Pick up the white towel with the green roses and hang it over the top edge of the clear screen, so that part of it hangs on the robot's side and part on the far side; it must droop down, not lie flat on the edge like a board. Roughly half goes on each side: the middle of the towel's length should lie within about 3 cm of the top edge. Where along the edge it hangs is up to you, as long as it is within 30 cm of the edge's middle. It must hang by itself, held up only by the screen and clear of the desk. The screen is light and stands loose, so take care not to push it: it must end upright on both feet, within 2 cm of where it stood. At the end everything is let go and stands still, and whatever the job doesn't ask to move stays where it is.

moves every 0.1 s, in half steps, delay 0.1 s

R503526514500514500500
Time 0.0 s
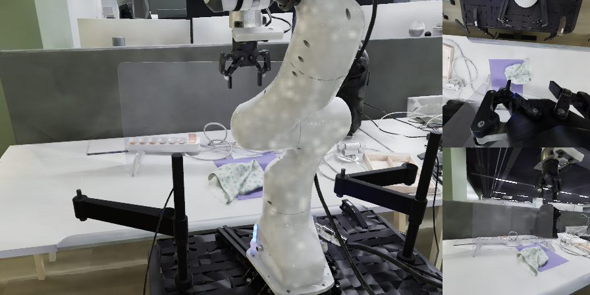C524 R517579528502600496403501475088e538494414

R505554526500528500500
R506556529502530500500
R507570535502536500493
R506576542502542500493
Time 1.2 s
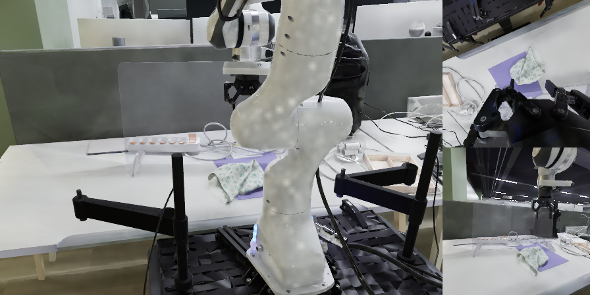C524 R520605540502600497402503521075e533490433

R504574540502544502500
R501560535503538504500
R503568538500538502493
R504574542502542502493
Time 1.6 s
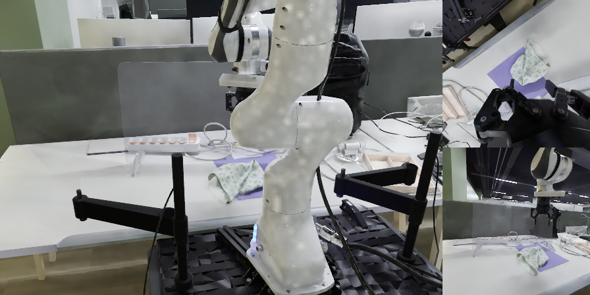C524 R521615545502600498408502539075e532490443

R502560538502536502494
R502566542502538502500
R503572548502542502500
R505558544500536502500
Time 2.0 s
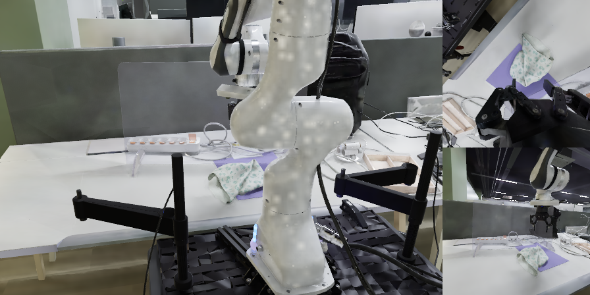C524 R521625549501600499417501555068e531491453

R505564546500536500493
R505562546500536500493
R505560546502534500495
R507544537502524498500
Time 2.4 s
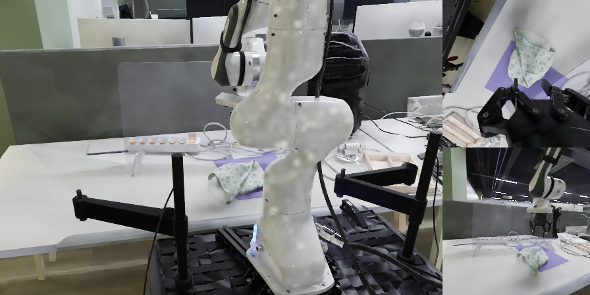C524 R522634553499600499428500569061e532493463

R509538535502522498500
R510532531502520498500
R510528531502518498500
R512526528502516498500
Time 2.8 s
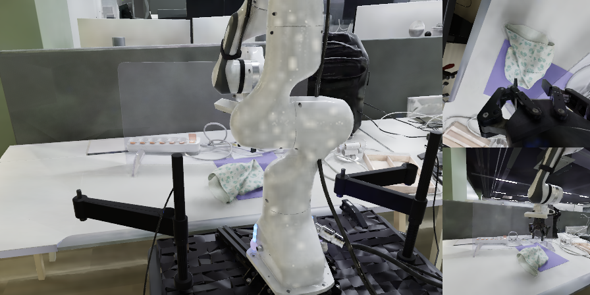C524 R521640556499600499436500577061e532496471

R511524526502514498500
R513522524502512498500
R511520522502512498500
R511520522502512498500
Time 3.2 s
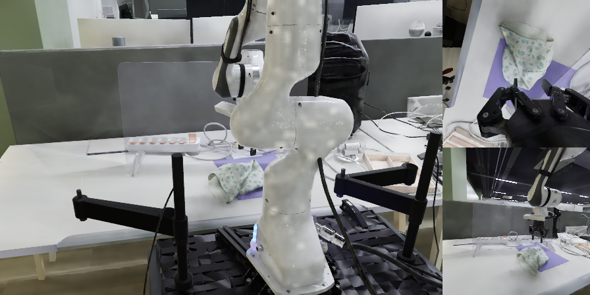C524 R522643558498600499441500581061e532497475

R510516520502510498500
R510510518501506496500
R509506516
R509502515
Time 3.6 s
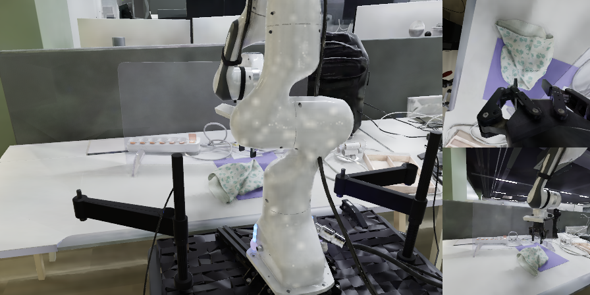C524 R522645559499600499444500583061e532498477

R507500513
R506500511
R504500509
R501502506
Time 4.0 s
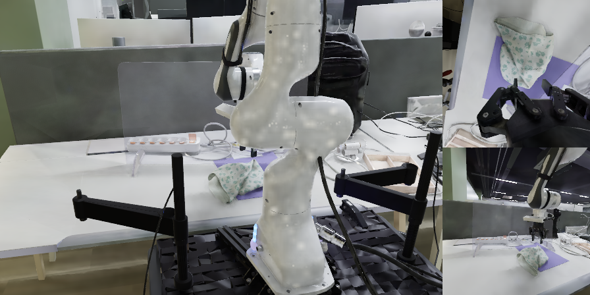C524 R523645560500600499445501583061e532499478

hold
hold
hold
hold
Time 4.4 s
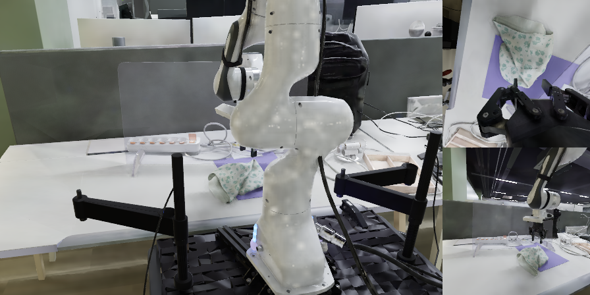C524 R523646561500600499445501584061e532499478

hold
R496522501502502502500
R490542502
R488554500
R489548498
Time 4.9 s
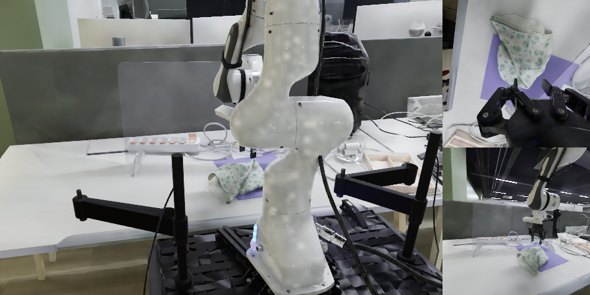C524 R522648562500600500446500584061e531500480

R494542499
R496534503
R499528504
R499522504
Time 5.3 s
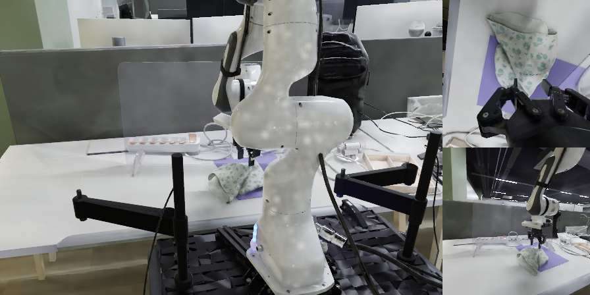C524 R521655561500600500446500584061e531503485

R498520502
R498520502
R498520502
R500520502
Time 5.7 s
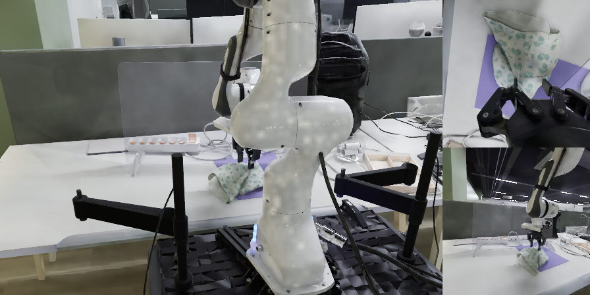C524 R521658561500600500446500584061e531505488

R500518502
R500512502
R500506502
R500502502500500500460
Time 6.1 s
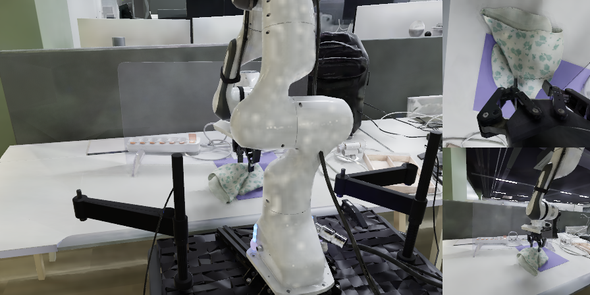C524 R521660561500600500446500584061e530506490

R500500500500500500460
R500500500500500500460
R500500498500500500460
R498500498500500500460
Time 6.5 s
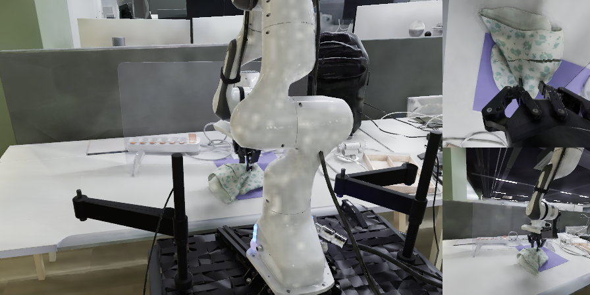C524 R521661562500600500446500584041e530506490

R495502495498500500467
R495504495498500500468
R495504495498500500468
R495504495
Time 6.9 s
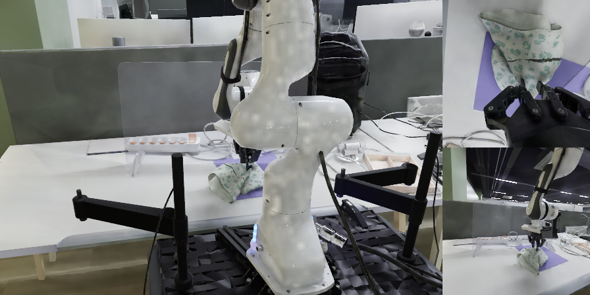C524 R521660562500600501446499584032e530506489

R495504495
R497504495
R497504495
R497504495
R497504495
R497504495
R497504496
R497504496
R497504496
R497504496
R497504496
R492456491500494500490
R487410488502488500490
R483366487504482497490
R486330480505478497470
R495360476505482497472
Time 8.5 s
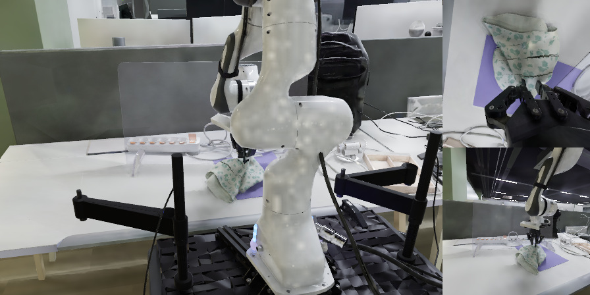C524 R518652563500600502443498582028e530503484

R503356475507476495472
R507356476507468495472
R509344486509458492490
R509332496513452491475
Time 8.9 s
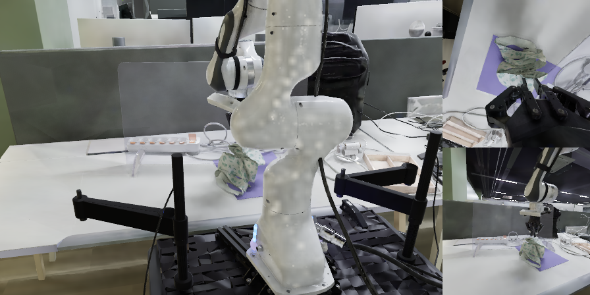C524 R517633564502600506434496575020e530495469

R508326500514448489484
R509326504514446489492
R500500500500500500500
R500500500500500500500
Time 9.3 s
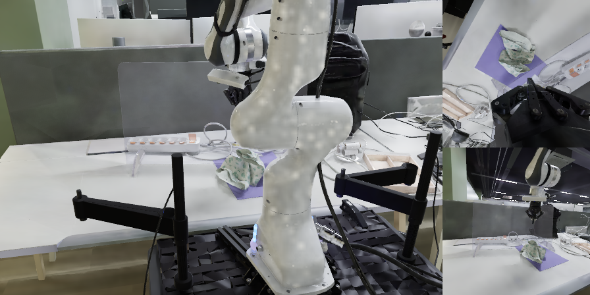C524 R516611567503599515420494560000e531491455

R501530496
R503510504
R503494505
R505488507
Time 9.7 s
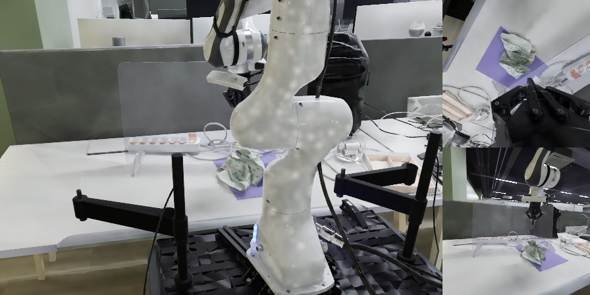C524 R516614566503599513421495561000e531491456

R505488505
R507492503
R506494499
R505496497
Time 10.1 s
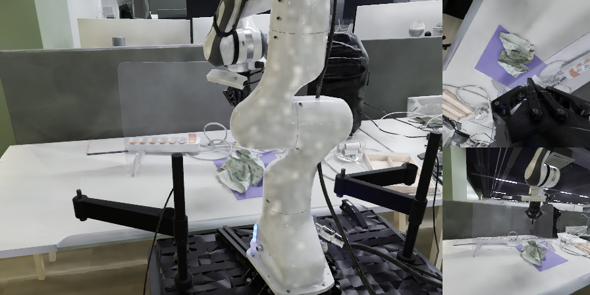C524 R516613567503599514421494561000e531491456

R503496495
R501498496
R501500494
R501502494
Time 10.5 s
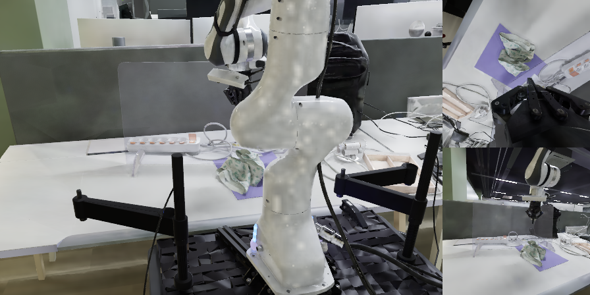C524 R516612568503599514420494560000e531491456

R501502494
R501502494
R499502496
hold
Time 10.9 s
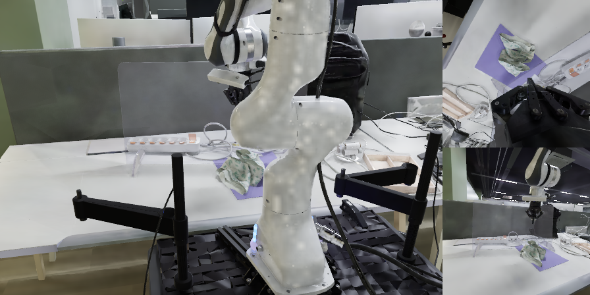C524 R516613567503599514420494560000e531491455

hold
hold
hold
R510526508493506507515
R522552516486512513515
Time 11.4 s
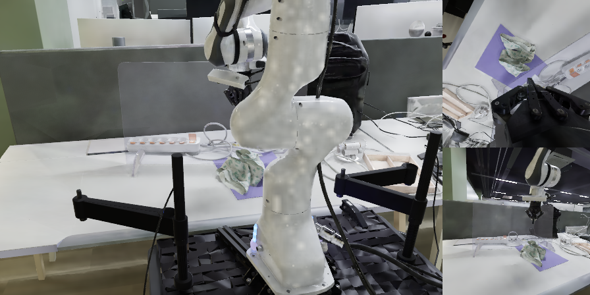C524 R516613567503599514420494560001e531491456

R522552516486510513512
R525568526483512516518
R526578538480516520514
R516562538485512517513
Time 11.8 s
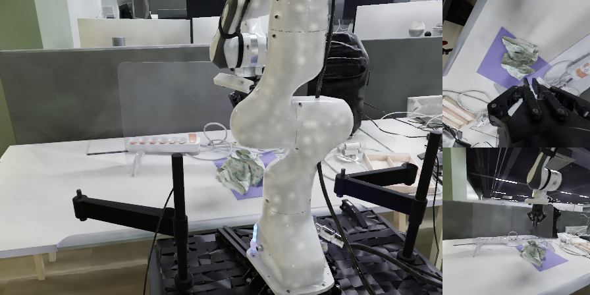C524 R520619566499600508424494564021e532492460

R518566539483512516518
R516564538483512516514
R515562536481512516512
R510548531484510513500
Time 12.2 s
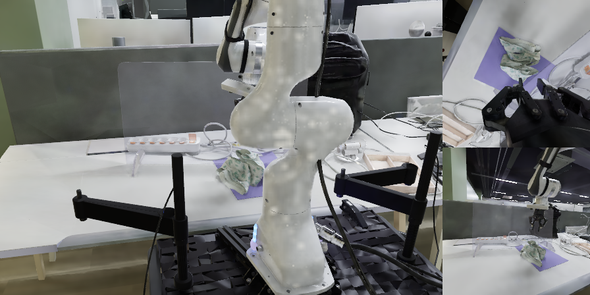C524 R524626569493600503428493569040e533495469

R510544529486508511515
R505538526488508511515
R504536522488506511513
R504534522488506511500
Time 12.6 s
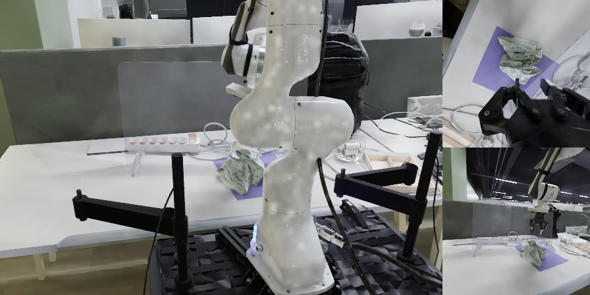C524 R526633571488599498431493572057e534498476

R506532519490506510500
R504530520490506510500
R503528518490506510500
R503528518489506508500
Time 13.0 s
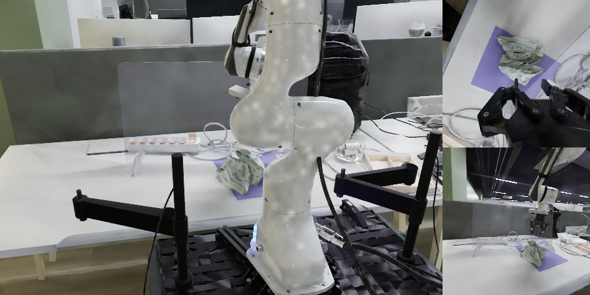C524 R527636572485599496433493574059e535500480

R501524516491504508500
R499520515493502505500
R496516513493502505500
R496512511495502505500
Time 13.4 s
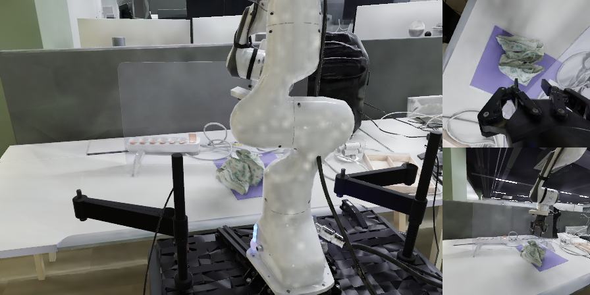C524 R528637573484598494434494575059e535501482

R496510511495502505500
R496510511495502505500
R498510511495502503500
R500510508
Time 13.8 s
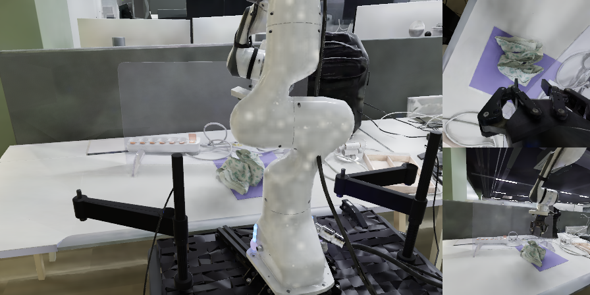C524 R528638574482598493435494575059e536502483

R499508504
R496504503
R496500499
R498496498
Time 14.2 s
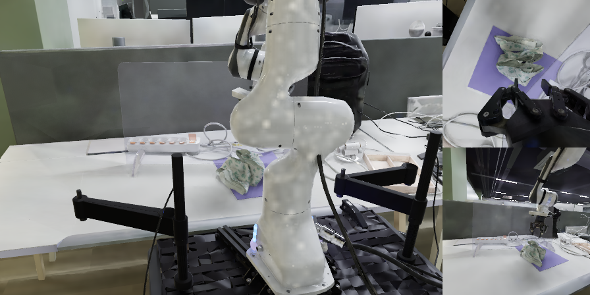C524 R528640575481598491435494576059e536503486

R499496496
R501496496
R501496496
R501496496
R501496496
R499496496
R499496496
R499496496
R499496496
R499496496
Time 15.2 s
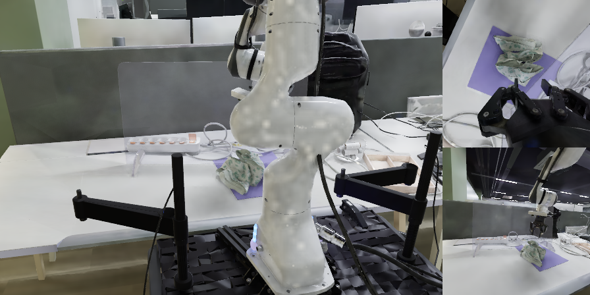C524 R528639575482598491435494576059e535503486

R499498496
R501500496
R501502496
hold
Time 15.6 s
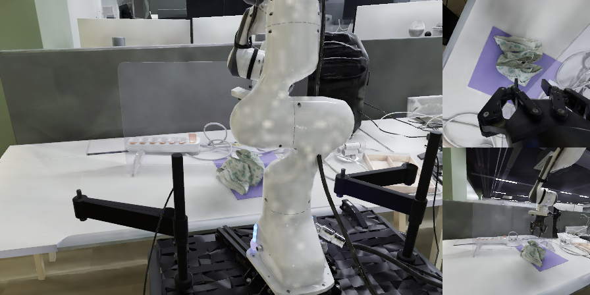C524 R528639575482598492435494576059e535503485

hold
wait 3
R496522499
R491540496502498498500
R491542498
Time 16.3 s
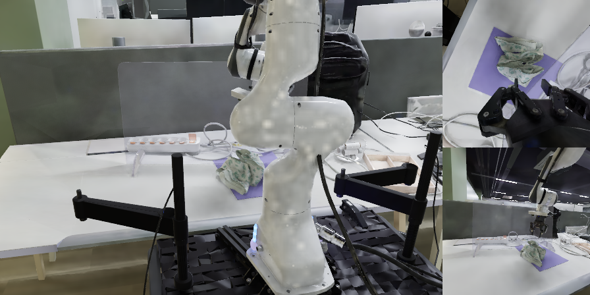C524 R528640574482598491435495576059e535503485

R488550502
R489554506
R489554508
R492544510
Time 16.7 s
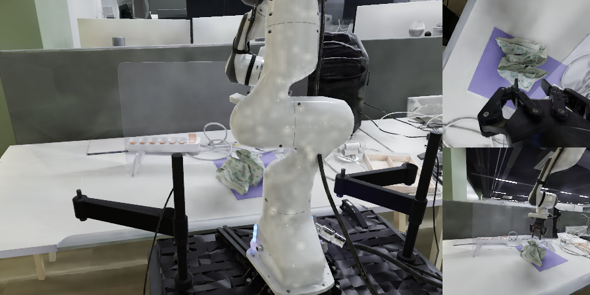C524 R527644572483598491434496575059e535504487

R490540512
R491536514
R491534514
R491534514
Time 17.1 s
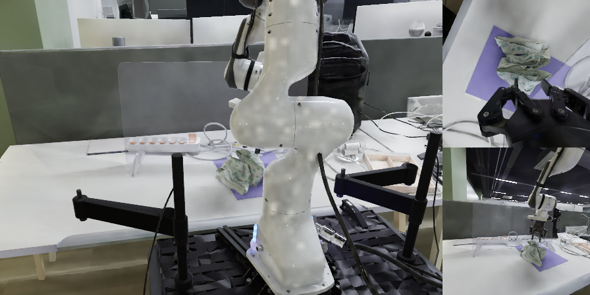C524 R526648571483598490434496575059e535505489

R491536514
R490536512
R491530514
R491526514
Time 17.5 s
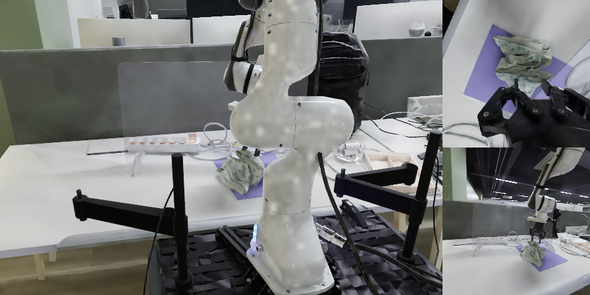C524 R526650571483598490435496576059e534506490

R493520514504498499460
R493518516504498499460
R493516514504498499460
R494516513504498499460
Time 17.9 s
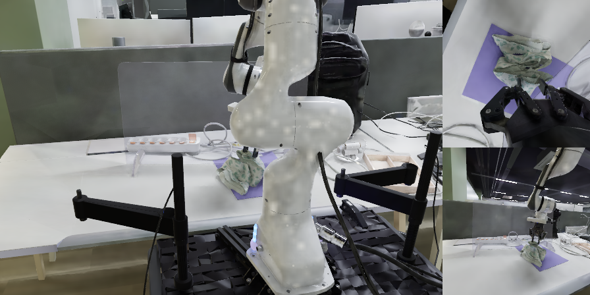C524 R525651571483598491434496575042e534507491

R496516511502498500463
R497514507500500500472
R497510505500498500481
R497504507500500500487
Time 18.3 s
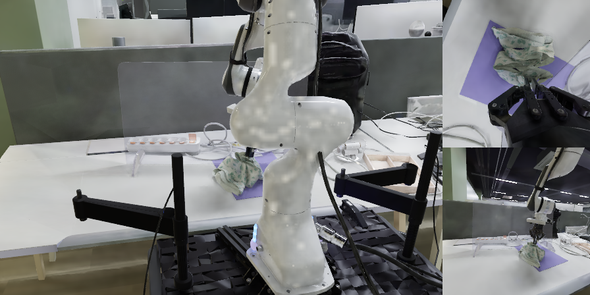C524 R525653572484598492434495575013e534507492

R497502507500500500487
R499502506500500500487
R499502506
R499502506
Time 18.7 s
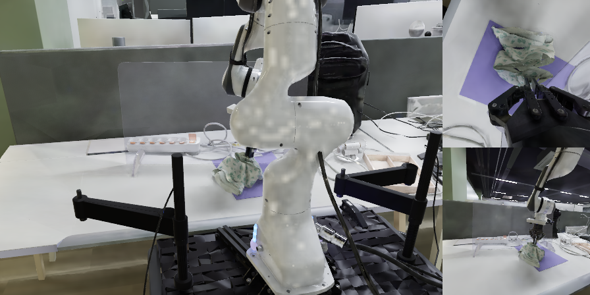C524 R525653572484598492434495575013e534508492

R499502504
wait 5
R500490498503498495490
R497480496506498491490
R495468495507498486490
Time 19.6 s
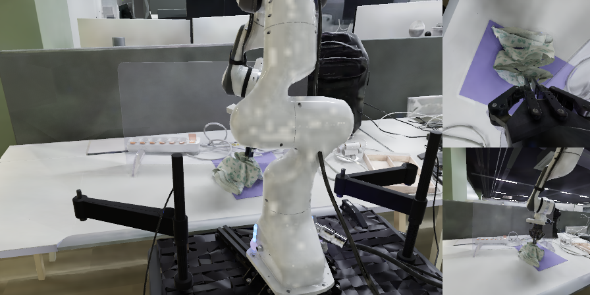C524 R524653573484598492434495575013e534508492

R496458489509498484490
R498448482511500482490
R505440475510500480490
R511448473507500484490
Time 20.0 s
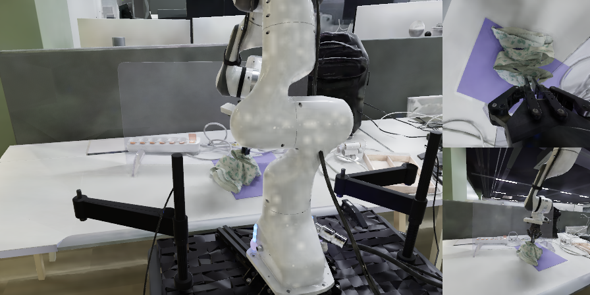C524 R521651575490599496432496573013e531507491

R515458473506502489490
R519468474503502493490
R524476475503502493490
R522478477501502494490
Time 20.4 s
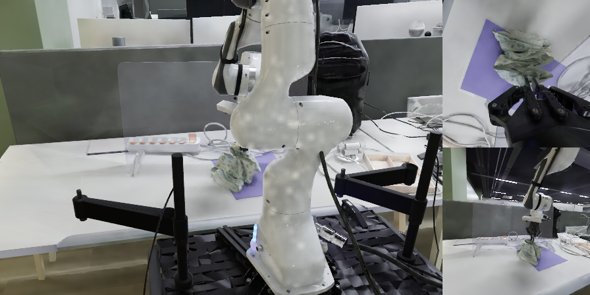C524 R520647574493600499432496573013e530504487

R520478478
R515478481
R507482484
R502490489
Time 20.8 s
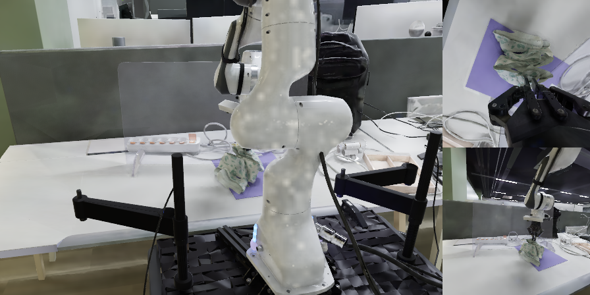C524 R523646573495600499432497574013e530503485

R499496496
hold
R501506504
R501506504
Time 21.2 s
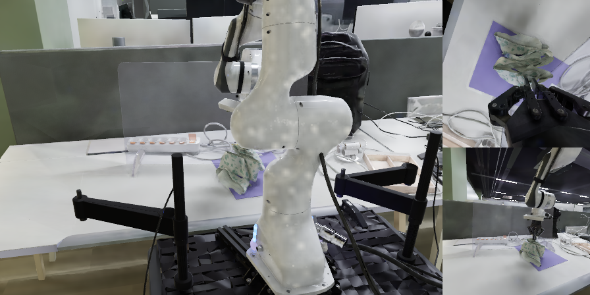C524 R523644571496600500432497574013e530502483

R501506504
R499506504
R499506504
R499506504
R499506504
R499504504
R499502506
R499500506
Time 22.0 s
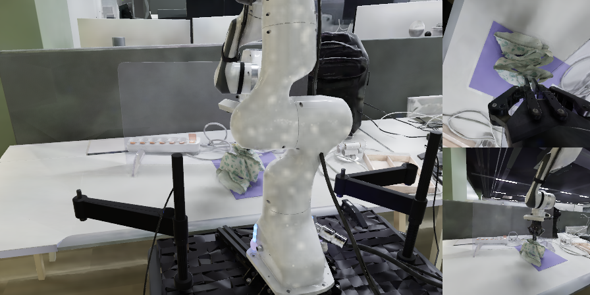C524 R523645571496600499432498574013e530502483

R499500504
hold
hold
hold
